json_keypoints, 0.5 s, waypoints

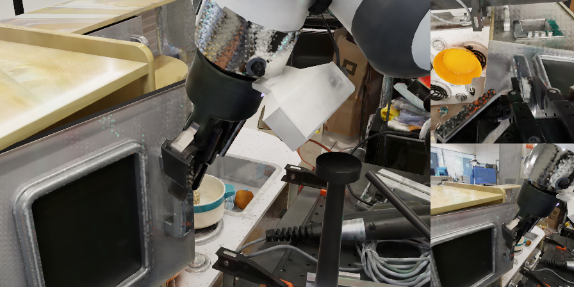R 362 206 330, 37 -1 -93, 0 100 -1, 22. Camera 90 635 626, 43 -79 -44, -88 -48 0
{"arm": {"points": [318.1, 207.5, 441.3, 361.9, 184.9, 329.9, 362.0, 227.2, 329.4]}}

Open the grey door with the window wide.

{"arm": {"points": [281.6, 226.1, 441.0, 326.2, 212.8, 329.7, 326.4, 237.7, 329.5]}}
